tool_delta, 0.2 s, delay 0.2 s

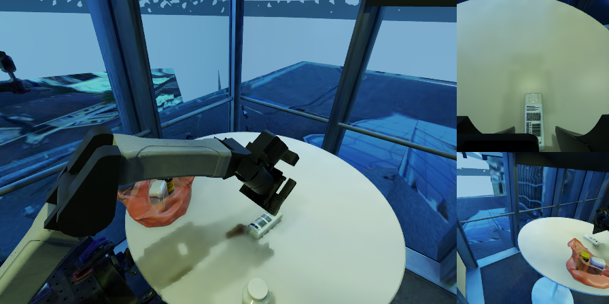R 118 459 444, 49 75 44, 68 -1 -74, 67. Camera 553, 2 54 84, 100 -4 0

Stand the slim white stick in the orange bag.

R486495514502497498499
